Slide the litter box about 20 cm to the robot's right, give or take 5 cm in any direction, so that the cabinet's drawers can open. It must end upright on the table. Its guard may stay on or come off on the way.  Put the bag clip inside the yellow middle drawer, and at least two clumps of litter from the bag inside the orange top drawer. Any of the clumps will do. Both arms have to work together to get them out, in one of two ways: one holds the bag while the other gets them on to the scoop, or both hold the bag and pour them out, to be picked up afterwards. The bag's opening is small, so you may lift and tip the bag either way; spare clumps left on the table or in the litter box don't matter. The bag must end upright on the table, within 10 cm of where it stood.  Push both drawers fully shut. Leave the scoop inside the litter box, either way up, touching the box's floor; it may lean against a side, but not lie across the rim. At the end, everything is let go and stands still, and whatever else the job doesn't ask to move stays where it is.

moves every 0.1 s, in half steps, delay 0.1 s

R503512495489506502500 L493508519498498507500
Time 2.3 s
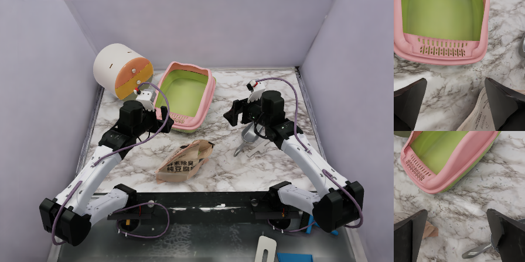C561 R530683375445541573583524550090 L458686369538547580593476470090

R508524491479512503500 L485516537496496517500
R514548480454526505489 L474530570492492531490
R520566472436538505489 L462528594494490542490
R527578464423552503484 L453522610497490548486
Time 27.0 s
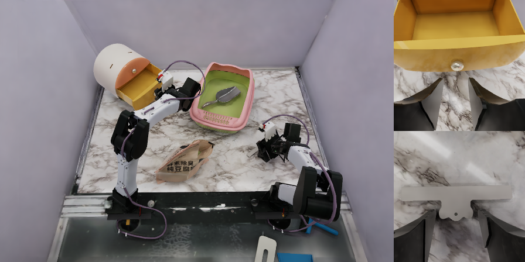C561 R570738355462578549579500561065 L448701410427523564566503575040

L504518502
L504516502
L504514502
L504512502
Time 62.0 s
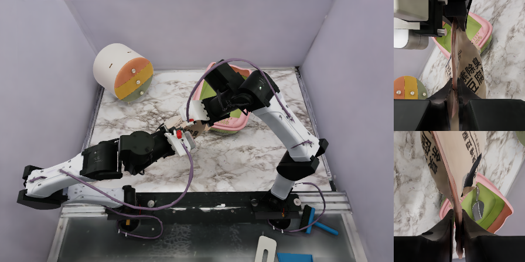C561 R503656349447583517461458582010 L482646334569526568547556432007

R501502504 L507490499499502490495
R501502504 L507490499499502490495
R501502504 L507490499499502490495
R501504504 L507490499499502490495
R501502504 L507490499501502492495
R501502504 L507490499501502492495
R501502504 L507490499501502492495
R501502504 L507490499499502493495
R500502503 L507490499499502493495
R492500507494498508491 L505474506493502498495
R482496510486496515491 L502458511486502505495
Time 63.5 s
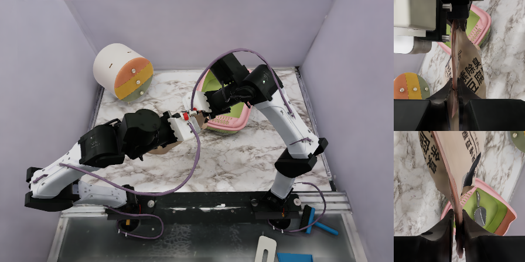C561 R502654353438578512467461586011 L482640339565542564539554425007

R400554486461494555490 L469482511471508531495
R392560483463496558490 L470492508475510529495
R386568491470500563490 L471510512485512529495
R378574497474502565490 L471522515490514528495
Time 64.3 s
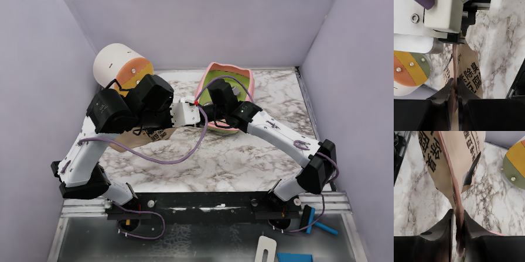C561 R478673353408538502489468594012 L469647344540579547514545412006

R522486489499498490490 L515484493503498492496
R507510483 L506504492
R497516481494494502490 L499510493494496502496
R496516483494494502490 L499510493494496502496
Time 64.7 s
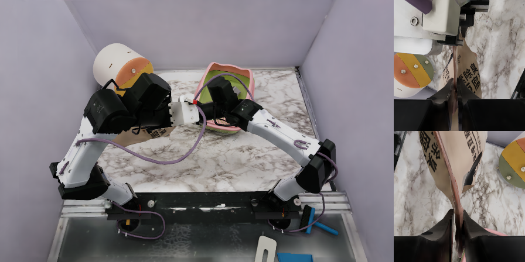C561 R480670354409541504489466594011 L471645345543576549514548413006

R496516483494494502490 L499512493494496502496
R496516483494494502490 L499512493494496502496
R496516483493494501490 L499510493494496502496
R496516483493494501490 L499512493494496502496
R483532486494498508490 L489524496494500508496
R467546489493502514490 L477538501493504514496
R444568496494508524490 L460558509493510525496
R426576503494514529490 L445568513494514532496
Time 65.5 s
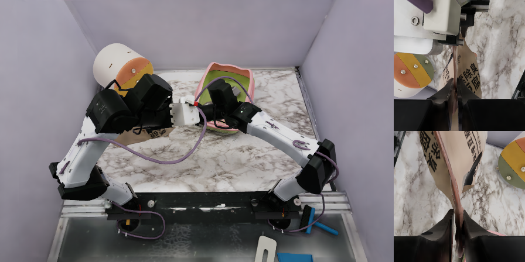C561 R478674355407537506493467594011 L470649346541578547510547412006

R413580510495516536490 L435570517493516538496
R407578515494518542490 L433570521494518542496
R407576518493520546490 L436568521493520546496
R410576515493520546490 L440568520491520548496
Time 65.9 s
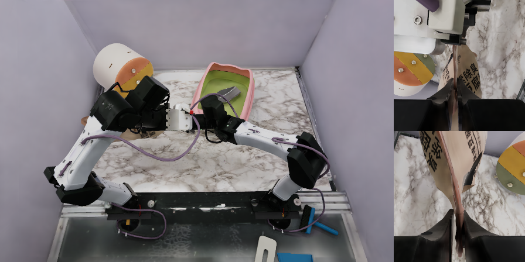C561 R467684357403522511504468595011 L462657349531585543497546411006

R411570514491520548490 L444564517490520549496
R414566511490518546490 L445562513490518549496
R419562517487518546490 L449560521487518552496
R423564524486516544490 L451564529483516554496
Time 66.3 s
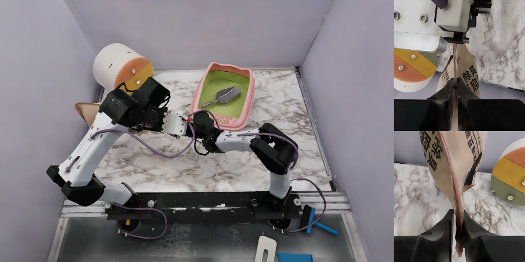C561 R453693362402496520520472594011 L455666354516591539482542411005

R423560530481512543490 L448562537483516560496
R420556533480508541490 L445560540484514561496
R429544525481504533490 L445546532485510556496
R435534517481500524490 L446534523487506552496
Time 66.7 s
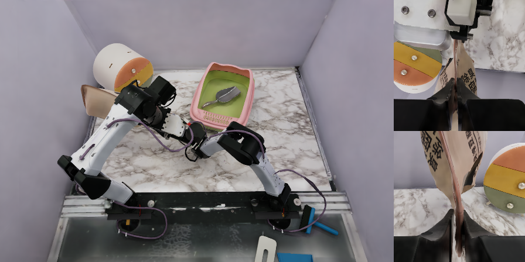C561 R443700370409471530536481591011 L451674362501594535466533412005

R459522504482494510490 L460520511487502540496
R476514497484490500490 L470508502488498535497
R489512491486486493490 L479506497488494529497
R495512491489484491490 L482504497490492528497
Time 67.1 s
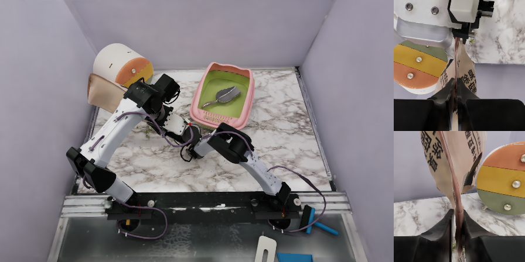C561 R440702376415462536543488589011 L452677368495594534459529414005

R481514490489482491490 L469508495490492528497
R466518485489480491490 L454512493490490525497
R468512469491478481490 L449502475490486516497
R473502454492474470490 L449490460491484505497
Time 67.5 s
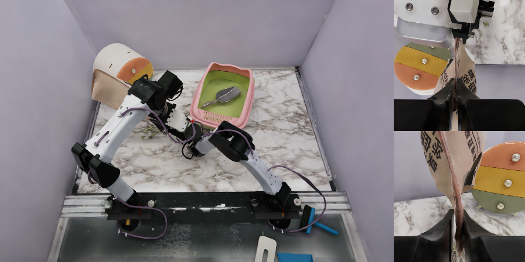C561 R442702380416462538545488589011 L453677371495594534457529414005

R500492439493472456490 L464476444493480492497
R522480428495470443490 L476462430496478480497
R537468420499468438490 L486450420499476474497
R543462418500466436490 L493446416498474470497
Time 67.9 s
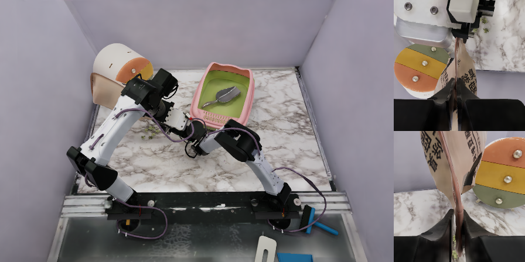C561 R447701377411474536541483589011 L454674370505593536463535414005

R550460414497464439490 L503448412495474470497
R557460408496462440490 L515452410492476467497
R564460400493460440490 L525454407488478465497
R570460397490460443490 L532456403486480462497
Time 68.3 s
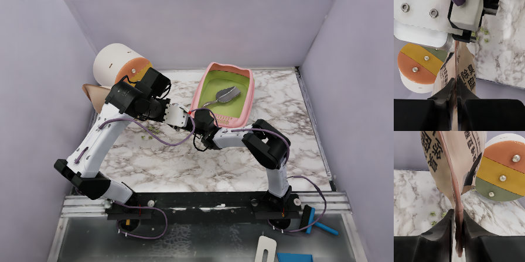C561 R458690372405499530529467590011 L457662363520587545482549415005

R573460394487460445490 L538456401483482462497
R573460394485460447490 L542458402483482462497
R569456400484458451490 L543454409483482462497
R569450406485458452490 L547450417484480463497
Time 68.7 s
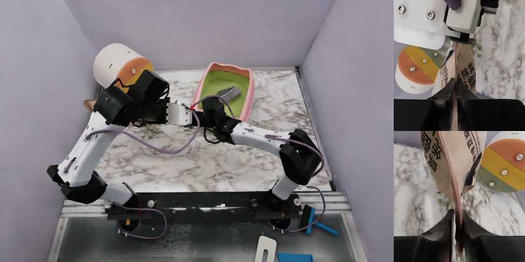C561 R469681365404519522514462591011 L463654355532581549499552414005

R570454413485462452490 L546456422485484465497
R571460417486464451490 L547464430487486464497
R569478427487470448490 L544484438490492461497
R564486431491474447490 L538496443491494460497
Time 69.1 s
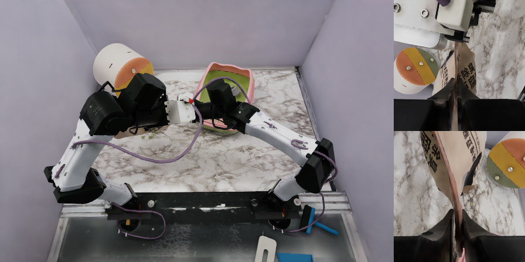C561 R479669358409539512496461592010 L469644347544572554518552416005

R560488438495478449491 L533502447499496459497
R553486446499482450491 L530504455501496459496
R550484451505484451491 L531504460507496459496
R551482455506484452491 L531502462508496461496
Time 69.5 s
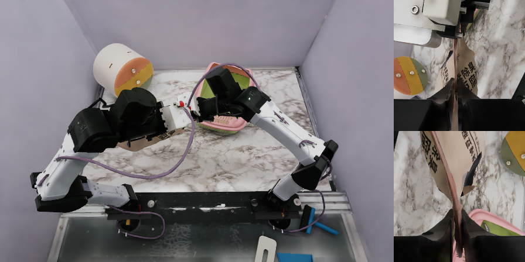C561 R489662352422563507479463590010 L473642339559556558534547419005

R545486461506486458491 L530504471509496468496
R539490466504486465491 L528504478507496475496
R525500473500490476491 L522506489505496488495
R513506478498490486491 L516508497505498496495
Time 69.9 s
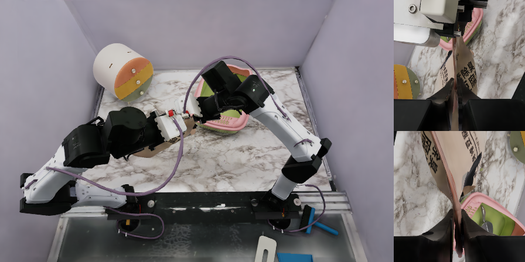C561 R494658349433574509470463588010 L476641334567543561543544421006

R504512483496492493491 L510510502
R500514484495492494491 L505510503
R497514484496492495491 L504510505502498506495
R497514484496492495491 L504510505502498506495
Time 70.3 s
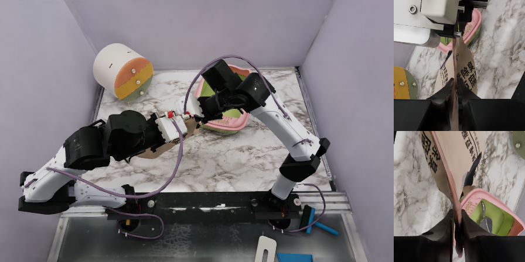C561 R496657349436576509469463588010 L477641334568541561544543422006

R497514484495492497491 L504510505502498506495
R498514486495492497491 L504510505
R497512487495494497491 L503508503
R497510487493494498491 L501506504
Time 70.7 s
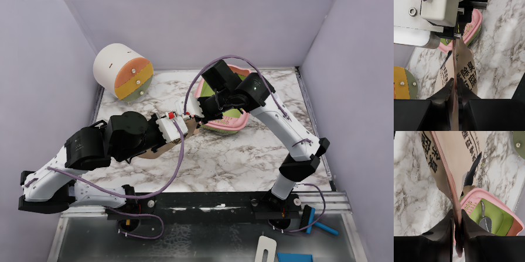C561 R496658349436577509468463587010 L477642334567541561544544422006

R497508487493494498491 L501504504
R497508487494496500491 L501504504
R498506489494496500491 L501502504
R498502489496498501491
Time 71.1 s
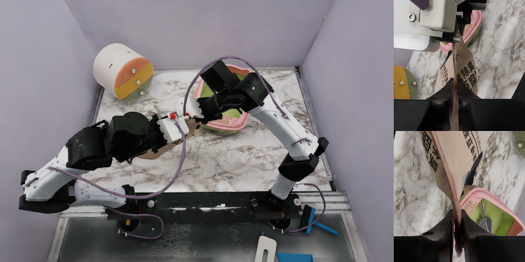C561 R496659349437578508466464587010 L477642334567542561544544422006

R498500489
R498500489
R498498489 L500498503
R496498490 L500496503
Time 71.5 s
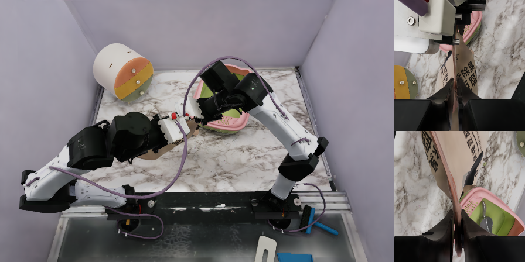C561 R496660349438578508466464587010 L477643334566543561543544422006

R498494491 L498494501
R498494491 L498494501
R499494493 L498494501
R499494493 L498494501
R499494493 L498492501
R498494494 L500492503
R499492496 L500492503
R499492496 L500492503
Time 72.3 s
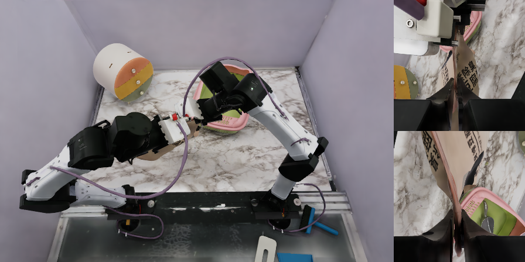C561 R496660348438578507466465587010 L477643334566544561542545422006

R497492497 L500492503
R497492497 L500492503
R497494497 L500492503
R497494497 L500492503
R509492495508498493491 L506502495509498489495
R520492493515498484491 L512514489517496483495
R535496491526500469491 L523534480526492472495
